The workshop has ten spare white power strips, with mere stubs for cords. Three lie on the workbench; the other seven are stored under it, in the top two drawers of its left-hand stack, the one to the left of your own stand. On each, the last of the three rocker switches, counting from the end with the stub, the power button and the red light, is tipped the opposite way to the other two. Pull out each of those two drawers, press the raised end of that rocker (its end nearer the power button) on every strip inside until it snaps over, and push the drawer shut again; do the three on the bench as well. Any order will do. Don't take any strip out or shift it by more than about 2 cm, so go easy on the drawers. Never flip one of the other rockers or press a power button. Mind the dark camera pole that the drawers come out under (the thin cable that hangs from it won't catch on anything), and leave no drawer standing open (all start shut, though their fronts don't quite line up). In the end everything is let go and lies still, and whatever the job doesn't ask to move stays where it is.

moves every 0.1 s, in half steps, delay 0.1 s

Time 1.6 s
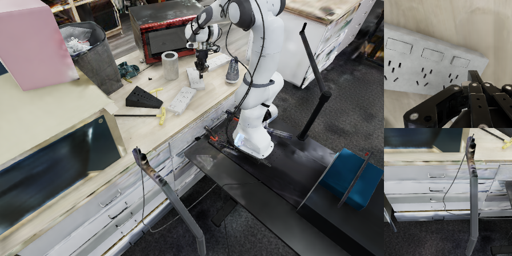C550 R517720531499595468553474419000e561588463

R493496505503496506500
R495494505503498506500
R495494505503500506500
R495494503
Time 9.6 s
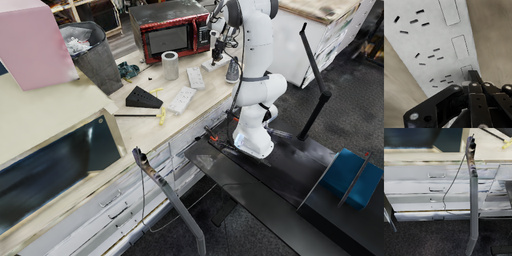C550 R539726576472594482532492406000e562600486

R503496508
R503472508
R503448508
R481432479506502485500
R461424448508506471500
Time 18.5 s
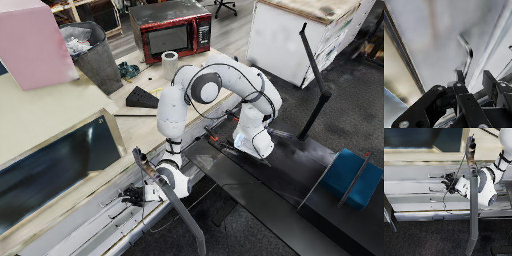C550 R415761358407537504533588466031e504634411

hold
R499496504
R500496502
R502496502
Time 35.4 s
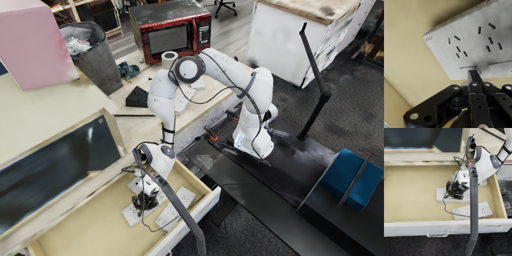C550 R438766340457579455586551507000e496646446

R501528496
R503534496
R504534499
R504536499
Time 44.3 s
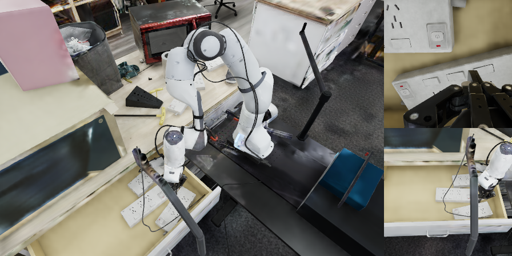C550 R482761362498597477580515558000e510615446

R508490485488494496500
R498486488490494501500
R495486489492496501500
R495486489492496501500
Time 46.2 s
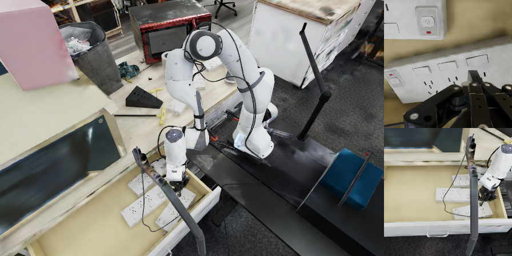C550 R485763362502596472578516560000e508619449

R487536492
R487534492
R487532494
R486532496
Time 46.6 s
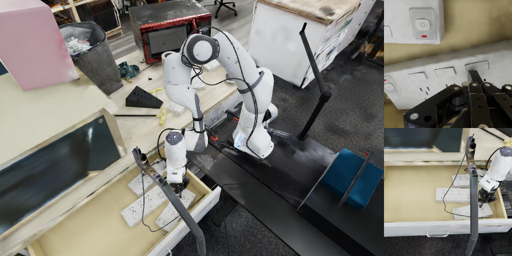C550 R485766361501596471578517560000e506621448

R488534498
R490536501
R492536501
R494538503
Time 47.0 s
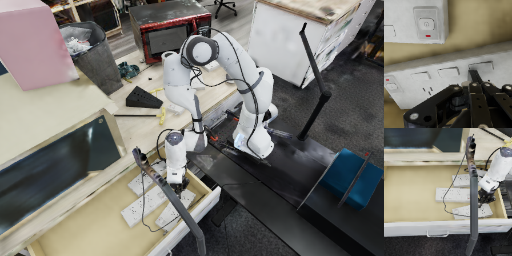C550 R484767360500595470578519560000e506622447

R495518505
R495498505
R495474505
R495450507
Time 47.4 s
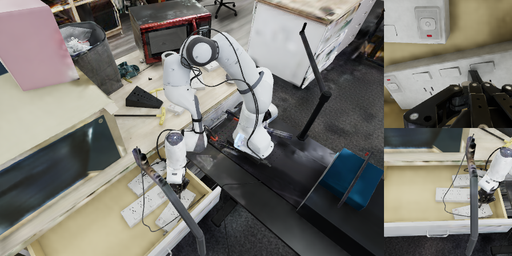C550 R483766359500595470578519559000e507621447

R520424501519496511500
R542406500534490521500
R572394488553484538500
R588386476565484553500e673332338
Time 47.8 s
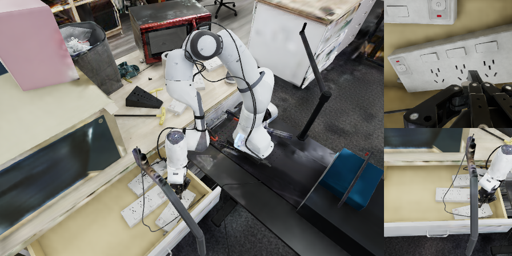C550 R488756355499597475575517564000e513613443

R590388464571484568500e690346320
R581386452568486580500
R564396444559486583500
R551408438550486579500
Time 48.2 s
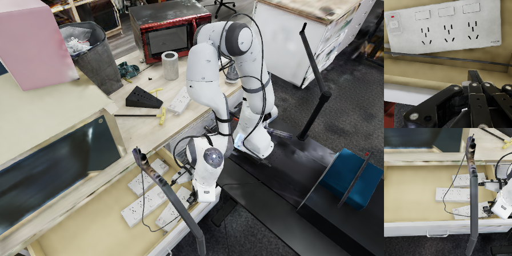C550 R506744346472596506561513578000e529599423

R539440437545486571500
R533468432540486560500
R525506435539486554500
R519540438540486550500
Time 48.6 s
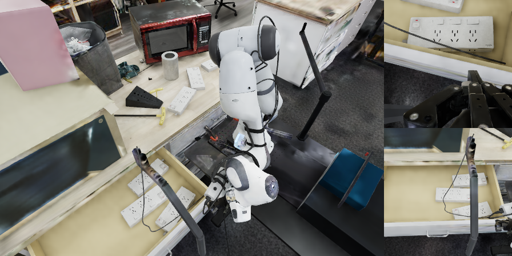C550 R517736339441578523548510587000e540599405

R504570454538490546500
R492588467536494543500
R481586479531496539500
R474578484525496538500
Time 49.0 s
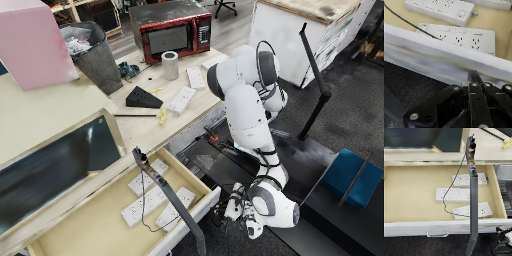C550 R520745336426559532540500592000e538613387

R474550482514498528500
R477524479505500521500
R479502477498502516500
R477488477494502513500
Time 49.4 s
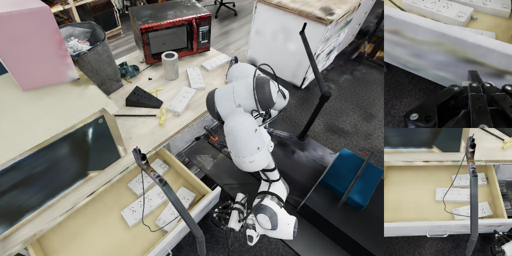C550 R519753337422551536539494592000e538623378

R479484477494500513500
R480486481494500513500
R486490484494500511500
R493496491497500508500
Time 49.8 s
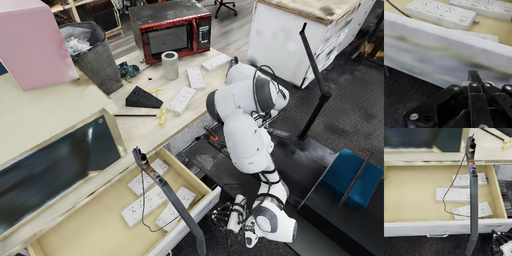C550 R517751335420548536540497592000e538624377

R499500496
hold
R500504500
hold
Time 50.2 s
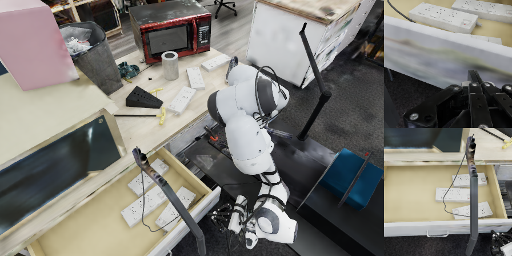C550 R517751334419547535539499592000e539625376

hold
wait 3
R493504509502500502500
R485506518505500505500
R483508520505500505500
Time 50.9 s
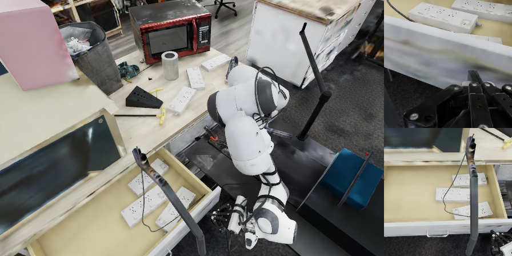C550 R515752335419546536540498592000e538625376

R483506520
R485504518
R488500516
R487498518
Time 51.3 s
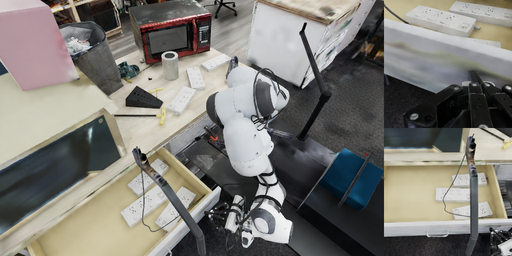C550 R513753337418544537540497591000e538626376

R487498520
R480496530
R473496539500500500500
R456496557502500502500
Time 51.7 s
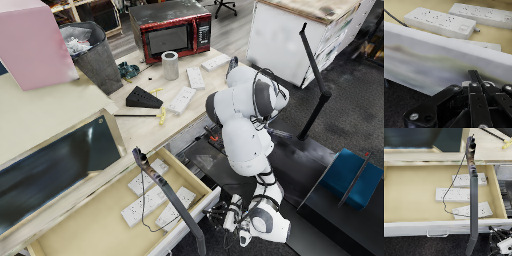C550 R511753338418543537540497592000e537626376

R439494575503502505500
R416494602507502507500
R399492621509504507500
R387490636509506509500
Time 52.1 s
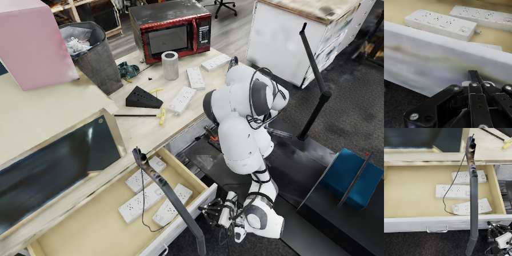C550 R504754345416539538540496592000e534626378

R382488639509506507500
R384488640507504507500
R391488635507504505500
R398486629505504505500
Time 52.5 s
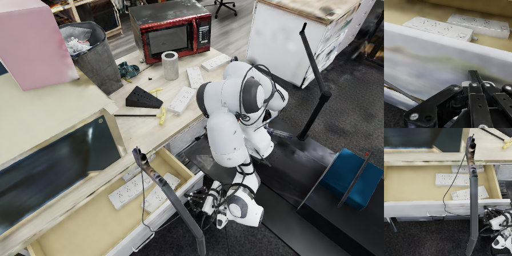C550 R487754362415532543543493590000e528625383

R404486624505502505500
R407486621506502503500
R409486619506502503500
R409486619504502503500
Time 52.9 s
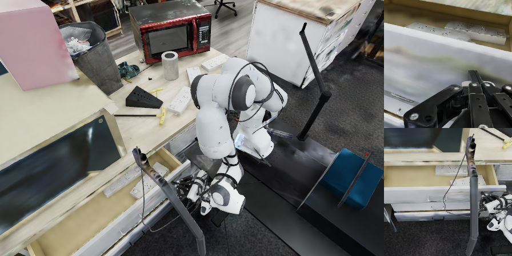C550 R472754378415526545544491589000e523624389

R407486621504504503500
R409486619504504503500
R412486615504504503500
R425486603504504503500
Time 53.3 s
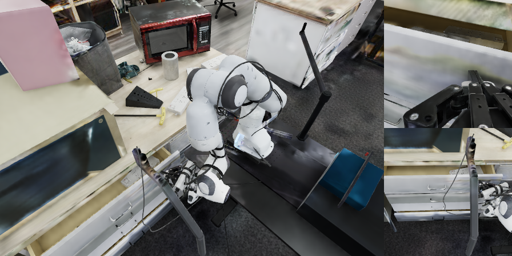C550 R458754392414521546545489589000e519624394

R438488588
R458492569500502500500
R471494553
R483496538
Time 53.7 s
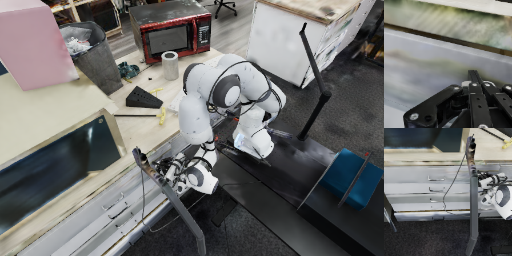C550 R449753403414517548546488588000e516624398

R488500531497502495500
R490500529497502494500
R488500529497502494500
R486500532497502494500
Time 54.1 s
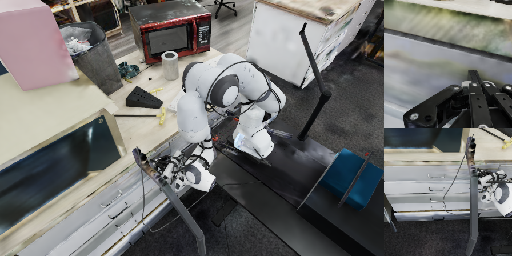C550 R447753405414516547546488588000e515624399

R483500534497502494500
R487498533497504494500
R490498531497504494500
R515496508497502492500
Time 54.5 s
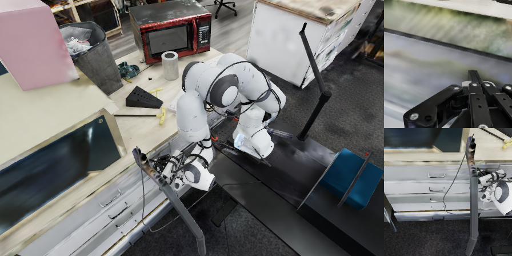C550 R446753405413517547545488588000e515624399

R539496483497500490500
R535516436509484475500
R531536389520468458500
R494558368536450446530
R452572364542440441530
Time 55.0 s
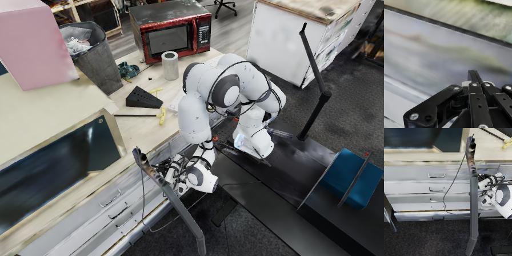C550 R449758393411526537531476592003e515625398

R415586380548434442527
R395600397552432444518
R387618410555432449510
R386632416555432453500
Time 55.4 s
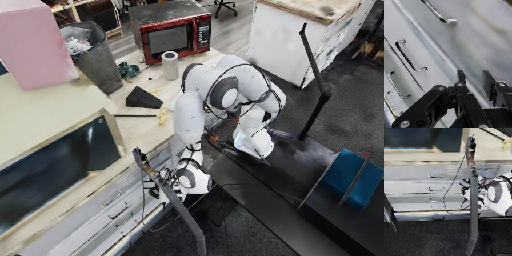C550 R435768374411543514489451586030e513629399

R394642419550436462500
R400648420544440470500
R422636433537450477500
R439622443528460484500
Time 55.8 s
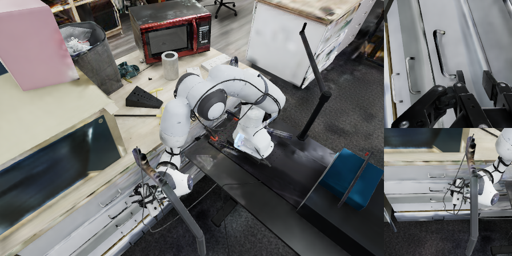C550 R420784363416554499458436565030e506642399

R465588463518474488500
R481556477509484491500
R493532489505492491500
R501516494503496492500
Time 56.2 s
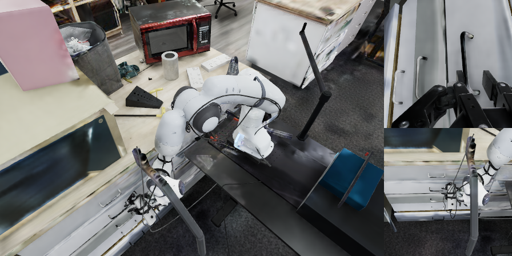C550 R415794359417556495451433555030e504654399

R504510499501496492500
R508510501501498492500
R508508503501498492500
R505506505
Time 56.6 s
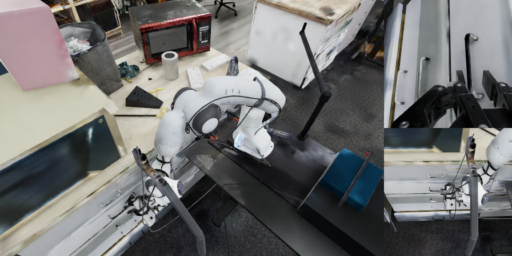C550 R415795358419558494448434554030e504655399

R501504504
hold
hold
hold
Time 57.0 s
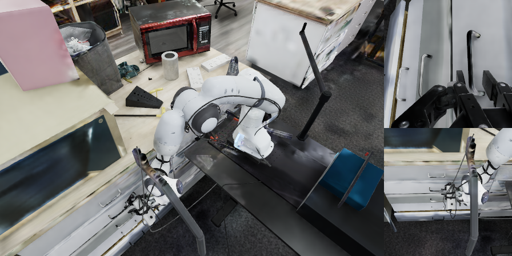C550 R415795359420559494447434554030e503655399

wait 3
R484512496
R469524494
R460530495
R458536498
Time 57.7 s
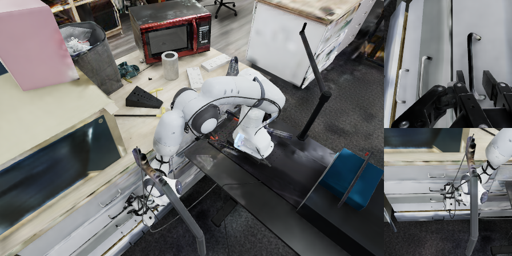C550 R413796357420559494447434554030e503658400

R464532501
R470528500
R480520499500502500470
R488512498500502500470
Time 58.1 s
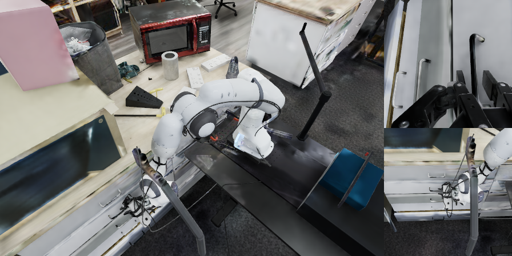C550 R408800358420559494447434554027e502663401

R494508497500502500473
R498504500500502500482
R505506497500500498491
R506502499500500498491
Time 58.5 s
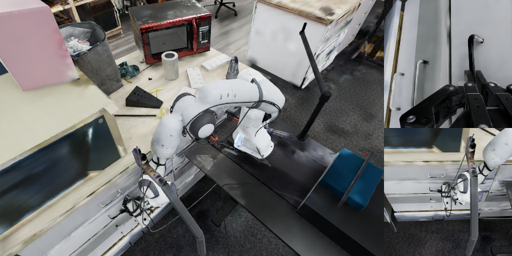C550 R407800358419559494448434554009e502664400

R506502499500500498491
R506502499
R506502499
R506502499
R506502499
R518502488
R528502475498500500491
R549502454
R570502431496498501491
R598502402494496501491
R619502379494492503491
R633502365494492503491
